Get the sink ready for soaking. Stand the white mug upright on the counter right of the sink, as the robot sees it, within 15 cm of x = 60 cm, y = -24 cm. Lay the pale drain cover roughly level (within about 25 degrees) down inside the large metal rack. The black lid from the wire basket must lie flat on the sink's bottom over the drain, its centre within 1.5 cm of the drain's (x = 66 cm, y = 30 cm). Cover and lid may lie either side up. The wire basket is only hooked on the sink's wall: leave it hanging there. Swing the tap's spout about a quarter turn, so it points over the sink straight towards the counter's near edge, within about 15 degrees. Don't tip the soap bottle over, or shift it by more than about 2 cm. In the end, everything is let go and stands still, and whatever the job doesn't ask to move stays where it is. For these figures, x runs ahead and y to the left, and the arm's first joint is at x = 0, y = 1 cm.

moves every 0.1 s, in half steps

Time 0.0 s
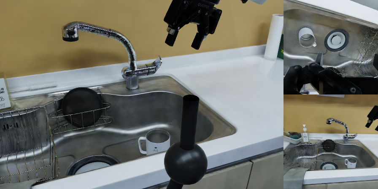C527 R522546402468595499424473441088e596468296

R492526512499500496460
R487552525500502492460
R479576538501502488460
R479566538501502490463
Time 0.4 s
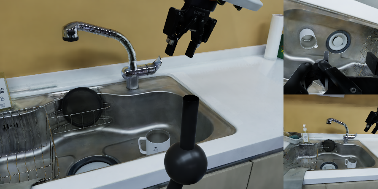C527 R520553404470595499423475442063e593467299

R478572540501502488473
R477572545502502486482
R475574551502504486491
R477556543503502488500
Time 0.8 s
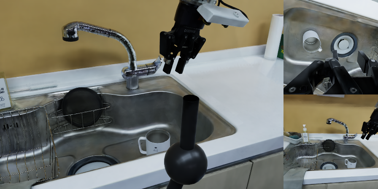C527 R518564408475597498421479442040e588467307

R474560547503502488500
R474564549504502487500
R470572554502504486500
R475558545503504488500
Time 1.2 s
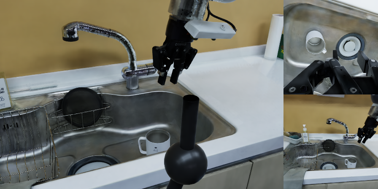C527 R516572413480598499420483443040e583469314

R472562546501504488500
R473566551503502488500
R470574554504502487500
R474560547503502488500
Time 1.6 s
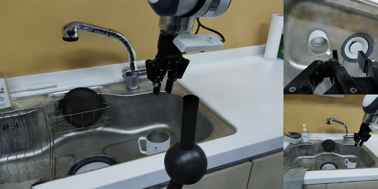C527 R513584418486599499418488443040e576472323

R472564546501502488500
R472568548501502488500
R471576552503504488500
R475562545503502490500
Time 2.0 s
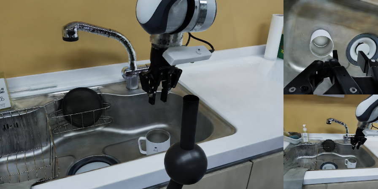C527 R510594423491600498417492444040e570476331

R475568543503502490500
R477574543503502490500
R477582545503502490500
R479566538504502493500
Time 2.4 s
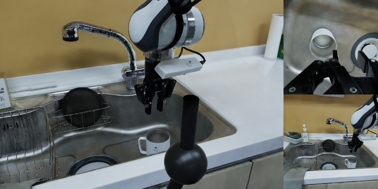C527 R507605427495600498417495445040e565481338

R481572536504502493500
R484576533504502493500
R485580531504502493500
R487568530504502493500
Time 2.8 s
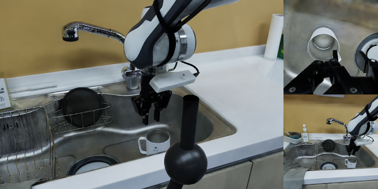C527 R506616429498600498416497445040e560487344

R490564526504502495500
R493554523
R496548520
R497540518
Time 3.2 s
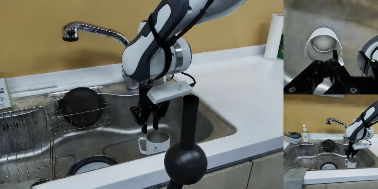C527 R505623430499600498416498445040e557491348

R496534515
R496528515
R496522515
R496520513
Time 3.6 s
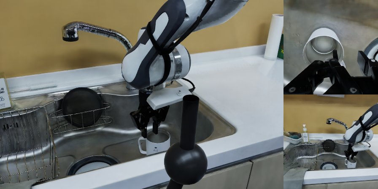C527 R505628431499600498416498445040e556493350

R496520513
R496522513
R497516512
R497512512
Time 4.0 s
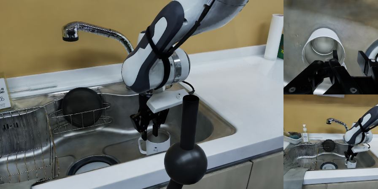C527 R505631431500600498416499445040e555495351

R495506511
R495502511
R495500511
R497500510
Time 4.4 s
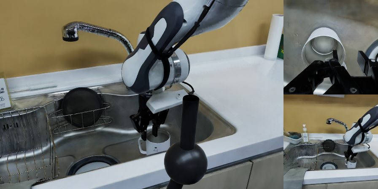C527 R505631431499600498416499445040e555495351

R498502508
R500502506
R501502504
hold
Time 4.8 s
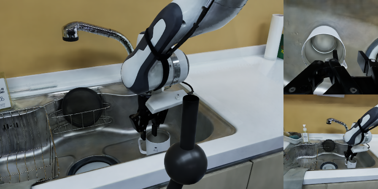C527 R504631432499600499416499446040e554496351

hold
hold
hold
R527498514500506500500
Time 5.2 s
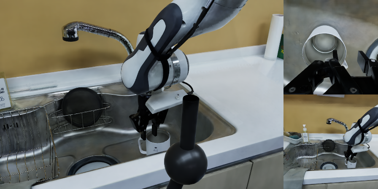C527 R505631433500600500416500446040e554496351

R552498529500514500500
R575496542500520500500
R564496533499518502500
R560506530497518503500
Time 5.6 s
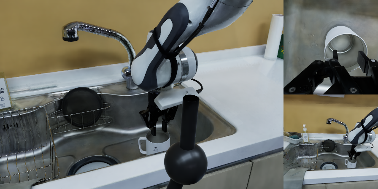C527 R513631438502600501412502452040e556496352

R551512525497518503500
R546518521497518503500
R534518518496514505500
R518524511496510505500
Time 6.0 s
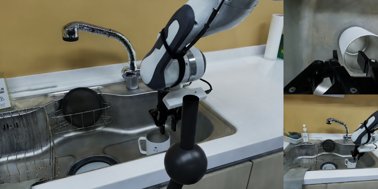C527 R522633442503600501409503459040e557497355

R503528505498506506500
R496530501498504506500
R492530498498504506500
R492526498496504505500
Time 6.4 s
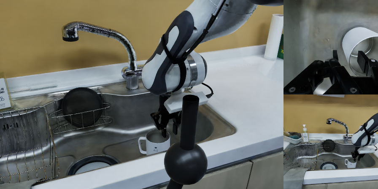C527 R523637443503600501408503460040e557499356

R492524498496502505500
R490522499498502508500
R490522499498502508500
R490516497498502508500
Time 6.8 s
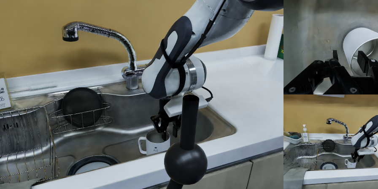C527 R523640443503600501408503460040e556501357

R490510497496502507500
R490504497496502507500
R490500497496502507500
R491500495496502507500
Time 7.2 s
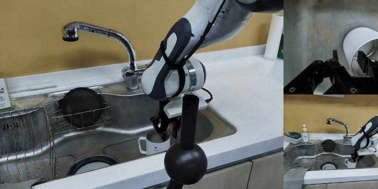C527 R523641443503600501408503461040e556501358

R491500495496502507500
R493500496496500505500
R499500498
hold
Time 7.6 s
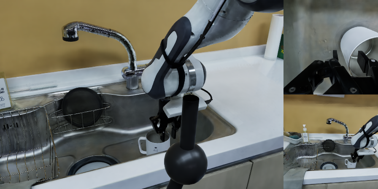C527 R522641443500600500408500462040e557501358

hold
hold
hold
hold
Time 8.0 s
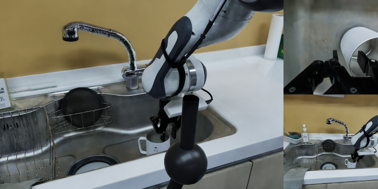C527 R522641443500600500408500461040e557501358

hold
R501498498500500500460
R501498498500500500460
R501498498500500500462
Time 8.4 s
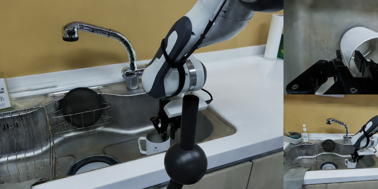C527 R522641443500600500408500461024e557501358

R501498498500500500472
R501496498500500500481
R501496498500500500490
R501496498500500500494
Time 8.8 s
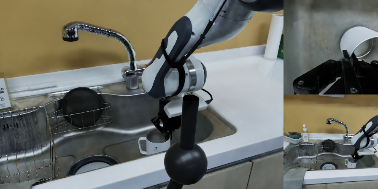C527 R522641443500600500408500461006e557501358

R501494498500500500494
R501452498500500500494
R501410498
R501368498
R502338499
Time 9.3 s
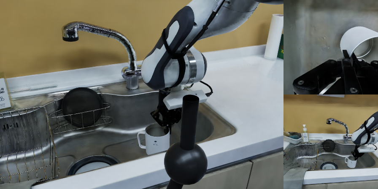C527 R521632443499600499408498461006e559497355

R507328496
R511330491
R517336490
R521344491502500494494
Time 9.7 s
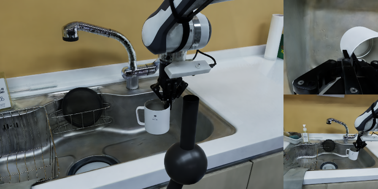C527 R520608443497600498408497461006e564487347

R541352501502500492494
R559360511504500493494
R579390522504502493494
R592420528504500495494
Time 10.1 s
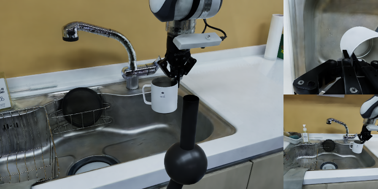C527 R527588444498600498408497461006e569481340

R595444531504500495494
R600468535504500495494
R600480535502500494494
R598486534
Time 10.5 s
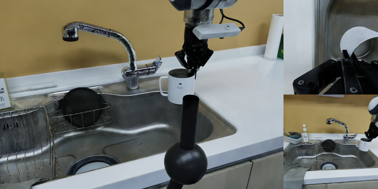C527 R541584449498600498408498461006e573479340

R598488534
R597488538
R597490540
R597492540
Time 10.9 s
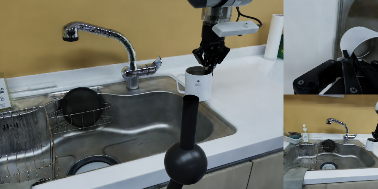C527 R556583452499600498408499461006e576479341

R596494542
R594498543
R591500545
R591500547
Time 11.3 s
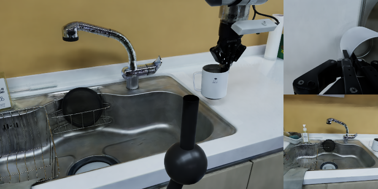C527 R570583456499600499408499460006e579480343

R590500548
R592498549
R594498550
R594500550
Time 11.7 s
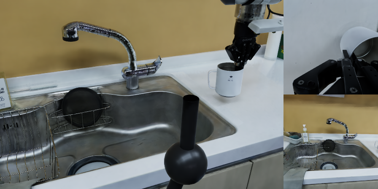C527 R584583461499600499408499460006e582482347

R590504548
R583510546
R573512542
R560512538
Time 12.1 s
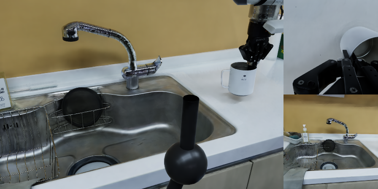C527 R596585465499600499408499461006e584484351

R541518530
R526520526
R517522521
R513522520
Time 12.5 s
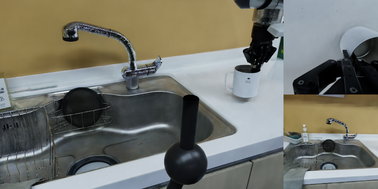C527 R599588466499600498408498460006e585487353

R514520523
R516518523
R516516523507502498494
R518516526507502498494
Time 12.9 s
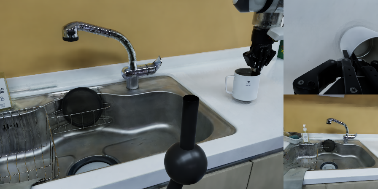C527 R600591466499600497408498460006e585488355

R516512525507502498494
R514508523507502498494
R512504524507502498494
R510502524507502498494
R510502524507500496494
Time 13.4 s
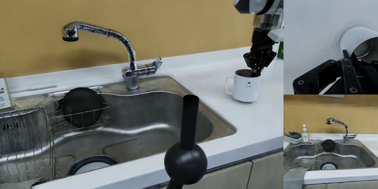C527 R600592466498600497408497461006e585488355

R510502524507500496494
R509502519505500497494
R509502513
R507502506
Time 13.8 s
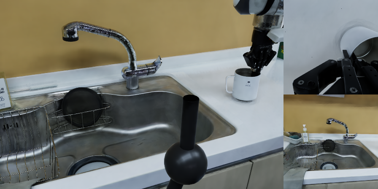C527 R601592469499600499408499461006e585489356

R505502504
hold
hold
hold
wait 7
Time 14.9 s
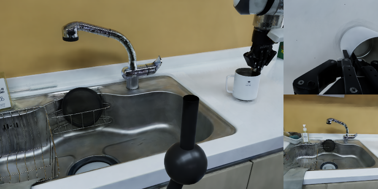C527 R601592469499600500408499461006e585489356

R501502498500500500540
R501502498500500500540
R501500498500500500540
R499498498500500500540
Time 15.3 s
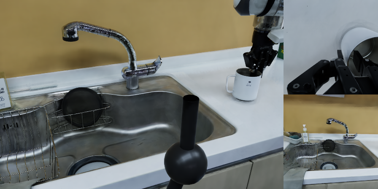C527 R602593469500600499408499461029e585489356

R496450499500500500540
R494404498500500500540
R468398487500500500540
R440404469498502499537
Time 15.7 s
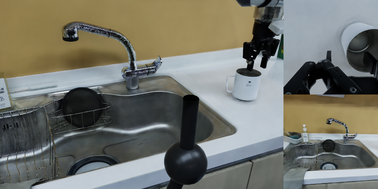C527 R602586471500600501409500460060e586488355

R423428457496504501529
R406458449496504501520
R402478443496504501511
R402490437494504500500
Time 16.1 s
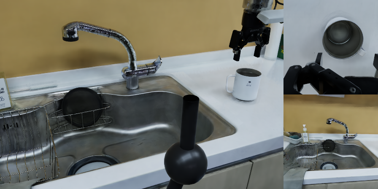C527 R588578468500600501409501459089e583484350

R428492444496504501500
R428494446
R426496446
R414498444500504500500
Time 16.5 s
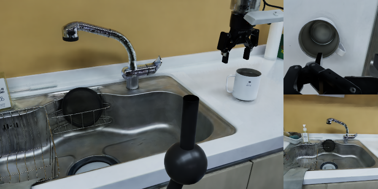C527 R579578464500600499409500459089e581482347

R430496453
R428500455500500500500
R426504454
R417510454502500501500
